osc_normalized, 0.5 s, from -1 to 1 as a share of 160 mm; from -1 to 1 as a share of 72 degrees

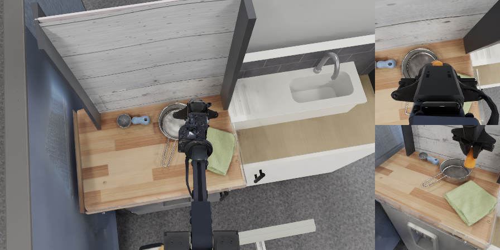R 356 -57 99, 43 -6 -90, -15 -99 0, 20. Camera 83 7 884, 30 -5 -95, -17 -99 0

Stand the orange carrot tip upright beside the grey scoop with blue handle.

[-0.051, 0.742, 0.004, -0.004, 0.083, 0.259, 1.00]
